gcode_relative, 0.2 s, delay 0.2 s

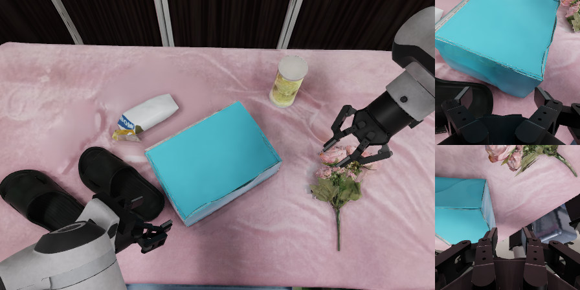R 473 -263 209, -39 55 -74, -82 -58 0, 34. L 345 130 107, 50 -49 -72, -57 -81 15, 85. Camera 217 -12 850, 38 1 -93, 5 -100 1

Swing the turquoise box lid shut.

T1 G91 G1 X0.0 Y0.0 Z0.0 A0.0 B0.0 C0.0 S34.4
T2 G91 G1 X0.2 Y0.6 Z2.7 A-0.1 B0.1 C-0.1 S84.5
